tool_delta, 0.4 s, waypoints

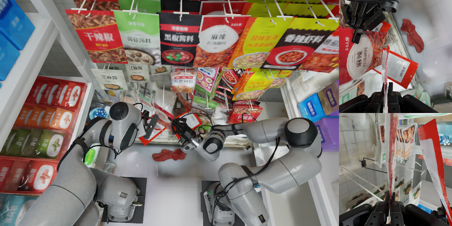R 14 935 437, -76 -24 61, -62 0 -78, 5. L -122 866 370, 14 95 26, -43 30 -85, 6. Camera 1277, 1 89 45, 100 -1 0

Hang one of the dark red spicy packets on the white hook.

R498487509495490496495 L500500500500500500494
